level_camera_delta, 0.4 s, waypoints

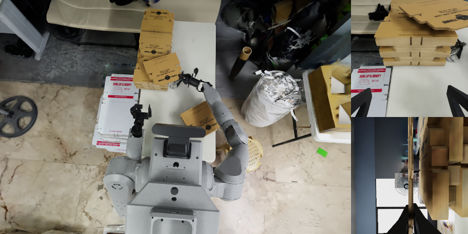R 47 1275 711, -88 1 47, 1 100 0, 6. L -206 1264 475, 6 36 93, 100 0 -7, 90. Camera 1470, 1 95 30, 100 -1 0

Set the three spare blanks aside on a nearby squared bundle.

R466502540498501495494 L499502499500500500499
